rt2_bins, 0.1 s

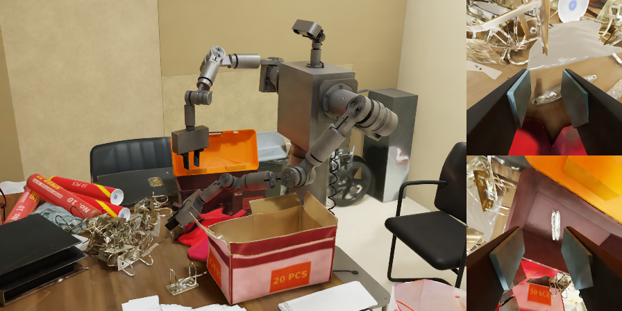R 457 -160 204, 0 1 -100, -94 -34 0, 41. L 593 23 48, 67 -33 -67, -44 -90 0, 33. Camera 942 1680 934, -32 -88 -34, -94 34 0

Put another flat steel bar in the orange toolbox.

0 128 128 128 128 128 128 132 128 128 123 128 128 128 235
